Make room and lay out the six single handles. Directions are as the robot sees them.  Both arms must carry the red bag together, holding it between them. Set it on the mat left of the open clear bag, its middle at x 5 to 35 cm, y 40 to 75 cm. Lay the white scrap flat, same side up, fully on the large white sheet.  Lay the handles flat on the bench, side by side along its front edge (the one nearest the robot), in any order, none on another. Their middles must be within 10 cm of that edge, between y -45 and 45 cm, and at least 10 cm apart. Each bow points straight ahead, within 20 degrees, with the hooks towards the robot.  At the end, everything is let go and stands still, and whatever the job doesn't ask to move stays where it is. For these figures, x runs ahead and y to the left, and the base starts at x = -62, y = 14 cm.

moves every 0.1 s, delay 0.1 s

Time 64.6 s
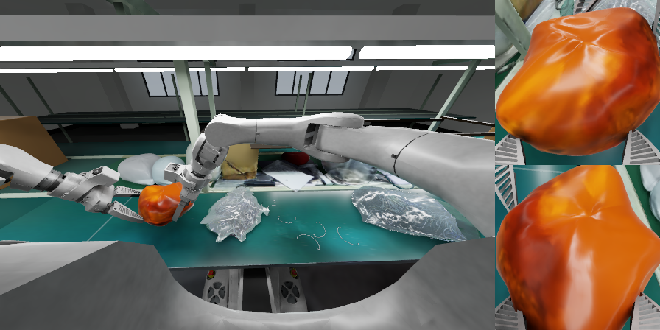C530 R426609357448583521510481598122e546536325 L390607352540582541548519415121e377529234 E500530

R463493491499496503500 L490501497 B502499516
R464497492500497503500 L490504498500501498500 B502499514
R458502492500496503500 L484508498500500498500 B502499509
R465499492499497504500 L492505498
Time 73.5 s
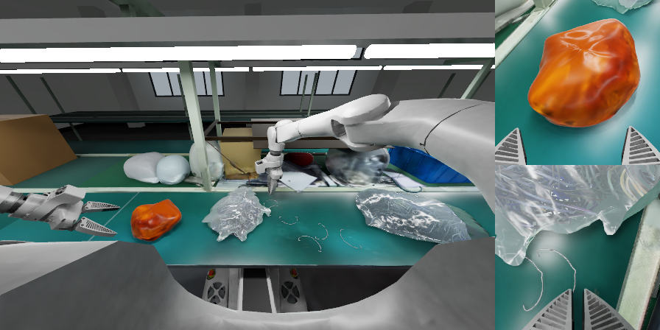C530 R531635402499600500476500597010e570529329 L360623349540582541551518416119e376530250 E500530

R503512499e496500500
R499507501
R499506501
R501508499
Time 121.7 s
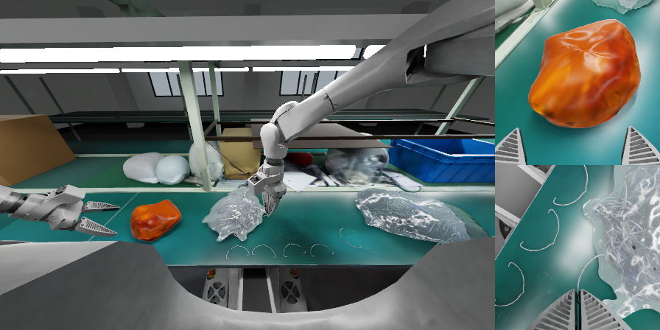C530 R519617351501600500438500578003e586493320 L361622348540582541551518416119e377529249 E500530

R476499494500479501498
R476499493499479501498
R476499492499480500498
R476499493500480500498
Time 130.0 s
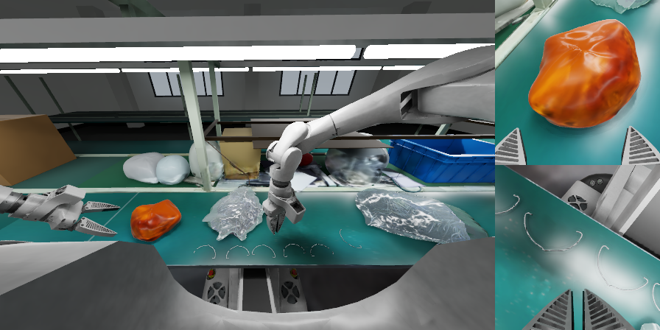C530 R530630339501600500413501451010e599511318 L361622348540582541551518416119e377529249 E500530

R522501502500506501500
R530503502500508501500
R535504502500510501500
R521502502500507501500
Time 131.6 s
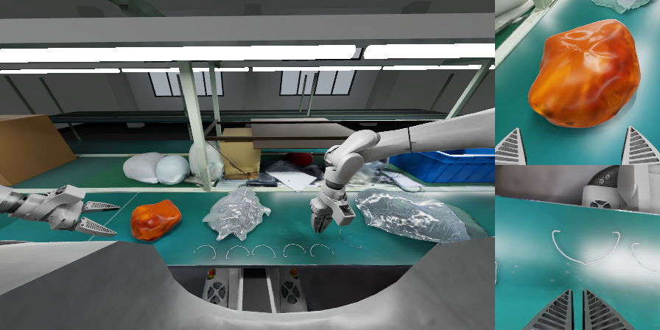C530 R577636344501600500400501492010e625519291 L361622348540582541551518416119e377529249 E500530

R522503501500506501500
R529504502500508501500
R533504502499509500500
R522502501499506501500
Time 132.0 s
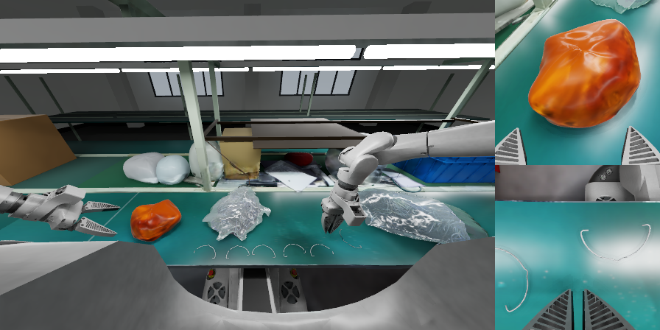C530 R588637345501600500400501503010e628521285 L361622348540582541551518416119e377529249 E500530

R517502500500505501500
R517502500500505501500
R516502501500504501500
R513502501500503501500
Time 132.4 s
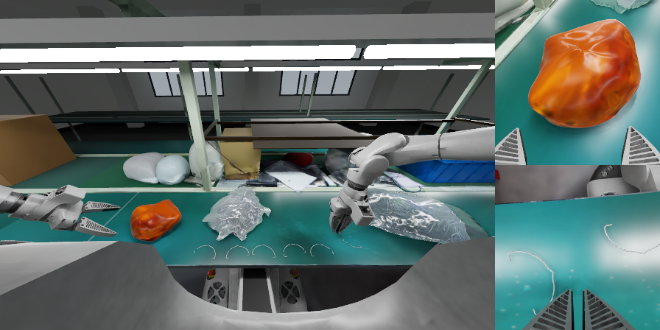C530 R596638345501600500401500510010e629522281 L361622348540582541551518416119e377529249 E500530

R509501499500503500500
R507501499e500493500
R505501500500502501500e500492501
R505496508
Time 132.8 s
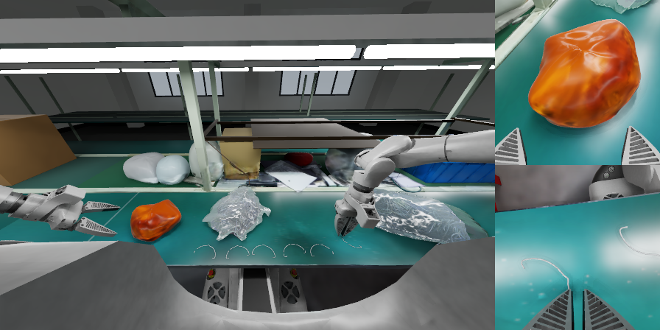C530 R600639344501600499401501513010e630522280 L361622348540582541551518416119e377529249 E500530

R505498506501502501500
R505500501
R503501499
hold
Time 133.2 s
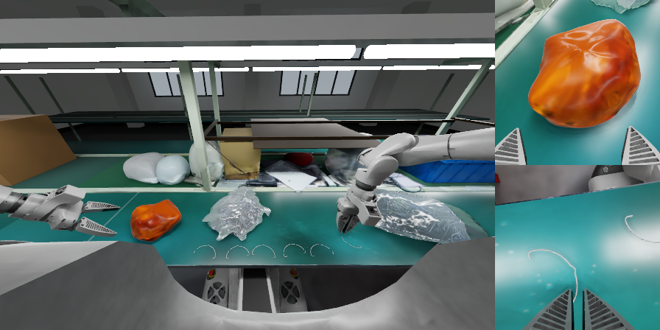C530 R602639346500600500401500515010e630521280 L361622348540582541551518416119e377529249 E500530

Re499494503
R498500499e499494503
R498496505
R498499503
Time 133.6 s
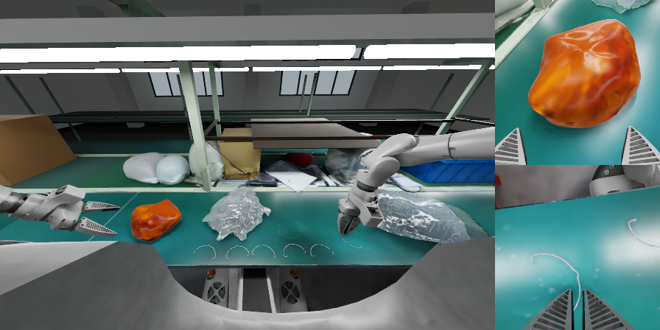C530 R602639346500600500401500515010e630520280 L361622348540582541551518416119e377529249 E500530

hold
hold
hold
hold
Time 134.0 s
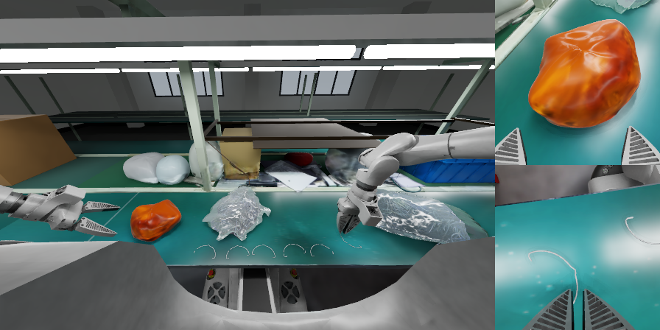C530 R602639345500600500401500515010e630520280 L361622348540582541551518416119e377529249 E500530

hold
R500504498500501500500
R500507497
R500508496
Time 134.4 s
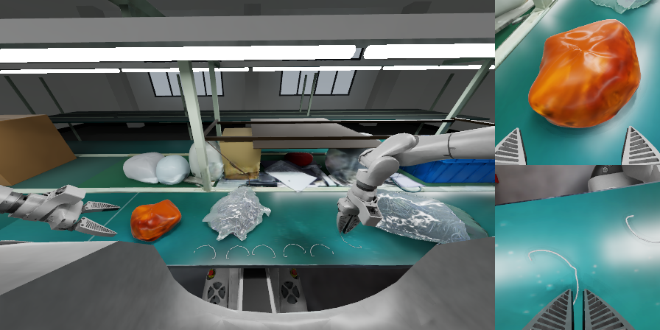C530 R602640346500600501401500516010e630519280 L361622348540582541551518416119e377529249 E500530

R499508495
R499508496e499494504
R499509497e498493506
R500502504
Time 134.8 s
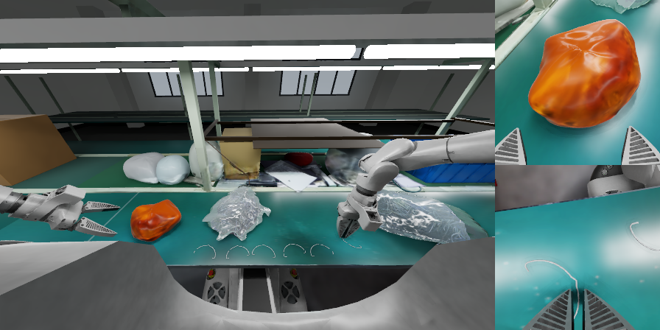C530 R602643344499600500401499516010e630519280 L361622348540582541551518416119e377529249 E500530

R501502502
R501502500
R500502499
R500502499
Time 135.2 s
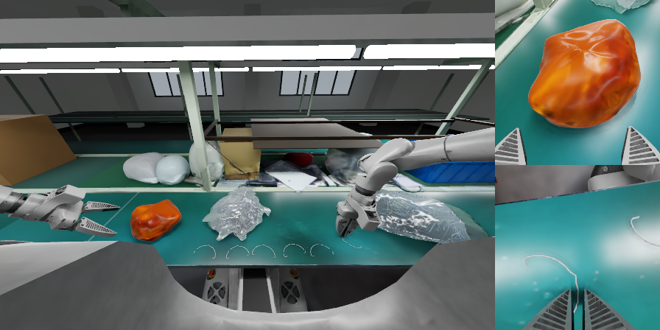C530 R602643345500600500401500516010e629518281 L361622348540582541551518416119e377529249 E500530

R500502498e499496503
R500502498e499496503
R500500500 B500500500
R500500500 B500500500
R500496499
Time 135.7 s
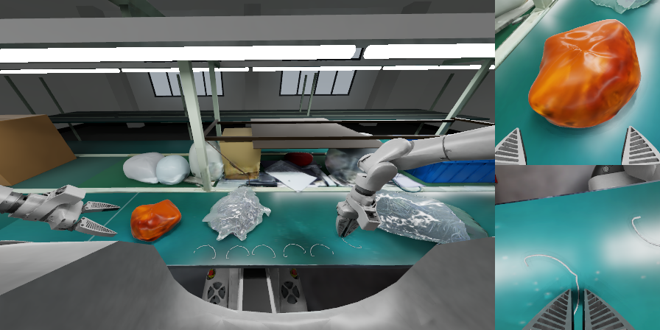C530 R602644345500600500401500516010e629517282 L361622348540582541551518416119e377529249 E500530

R499496498
R498497499
R498500497
R498500496
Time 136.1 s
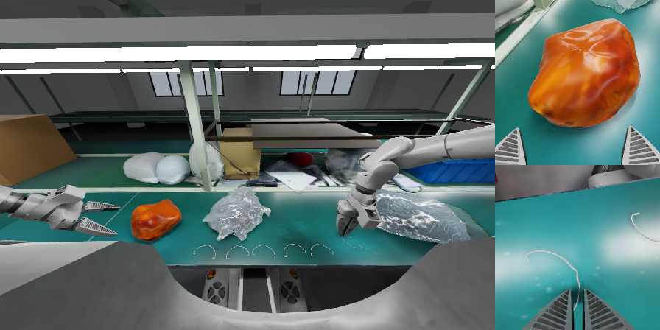C530 R602644346500600501401500516010e629518283 L360623349540582541551518416119e376530250 E500530

R499499496
R499499497
R499500498
R499500498
R499500498
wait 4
R500498500
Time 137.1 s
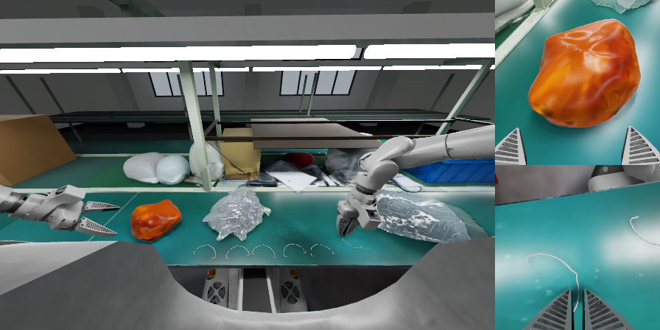C530 R602643346500600500401500516010e629518282 L360623349540582541551518416119e376530250 E500530

hold
hold
hold
hold
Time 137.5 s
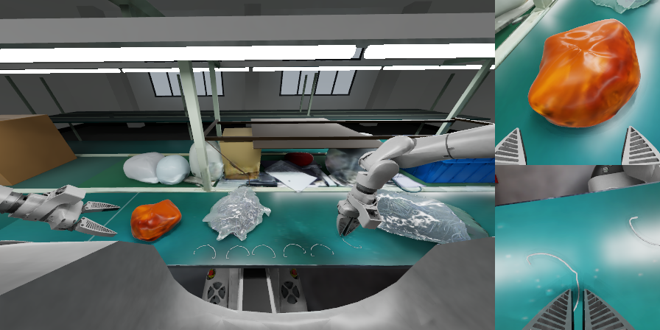C530 R602643346500600500401500516010e629518282 L360623349540582541551518416119e376530250 E500530

R499502500
R498503500
R499504500
R499505501
R500505502
R500504502
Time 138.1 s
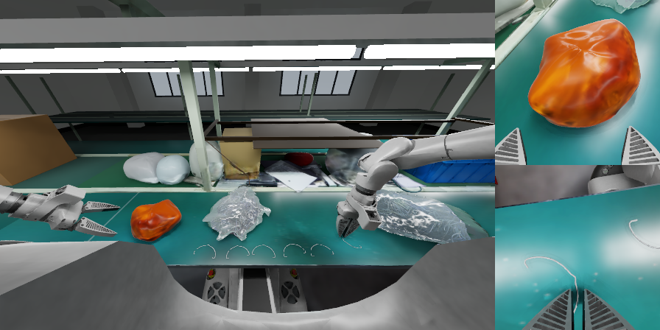C530 R601644344499600499401499516010e629518283 L360623349540582541551518416119e376530250 E500530

R501502503
R501501503
R501501503
R501501503
R501501503
R501500503
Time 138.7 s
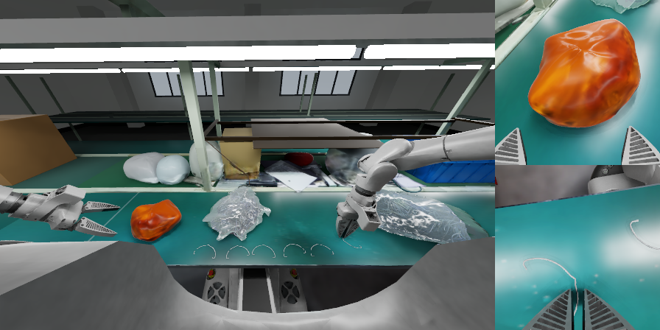C530 R601645345500600500401500516010e629518283 L360623349540582541551518416119e376530250 E500530

R501500502
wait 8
R501501502
R501502502
R501502501
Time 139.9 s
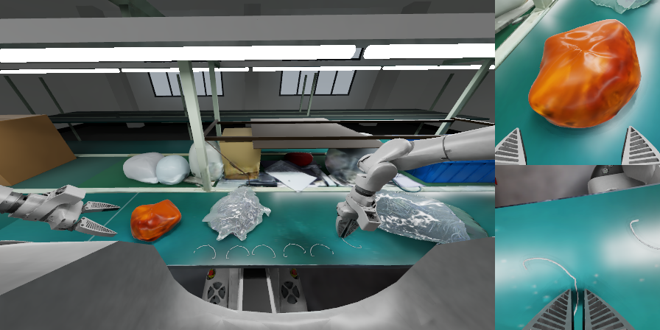C530 R602644344500600500401500516011e629517282 L361622348540582541550518415119e377529250 E500530

R501502501
hold
hold
hold
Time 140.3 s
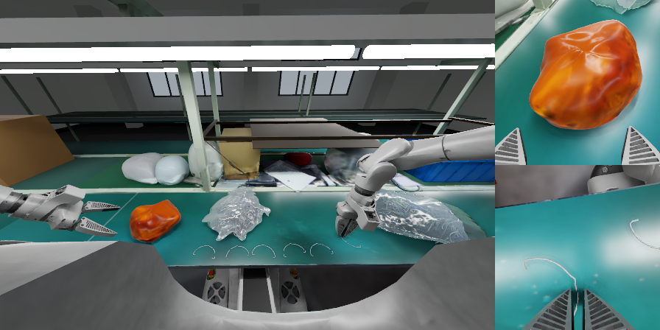C530 R601644344500600500401500516011e629517282 L361622348540582541551518416119e377529249 E500530

hold
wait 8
R501501500500501500489
R501501500500501500489
hold
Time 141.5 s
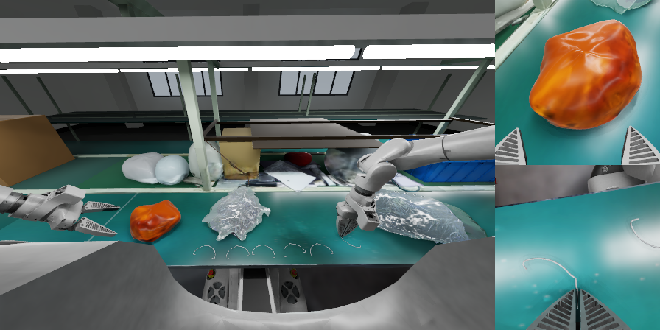C530 R601644345500600500401500516000e629517282 L361622348540582541551518416119e377529249 E500530

hold
hold
R501490499
R501478500
R500479500498508500500
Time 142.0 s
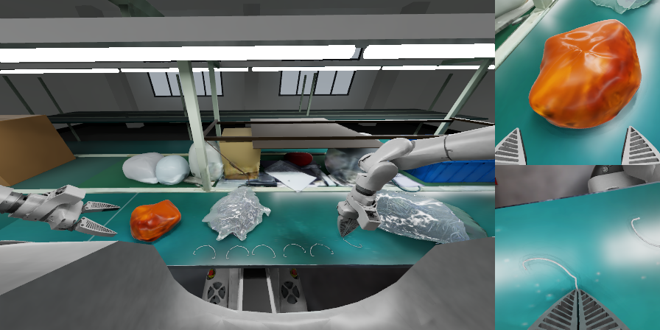C530 R602641344500600500401500517000e630517281 L361622348540582541551518416119e377529249 E500530

R501487499497516500500
R505492499497519499500
R504492500497519500500
R504493500497519500500
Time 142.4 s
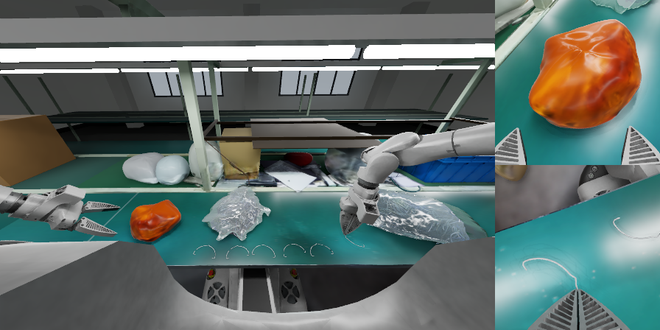C530 R602637342499600494409501541000e630515280 L361622348540582541551518416119e377529249 E500530

R505493500497520499500
R504494500497520498500
R504494500498520498500
R503495498498519498500
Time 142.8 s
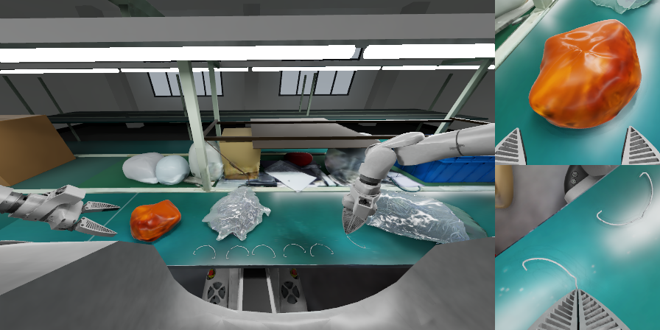C530 R604635342499600490424505565000e630515279 L361622348540582541551518416119e377529249 E500530

R502495498498520499500
R501495498498520498500
R501496498498520498500e500495498
R501497498499519498500e500494498
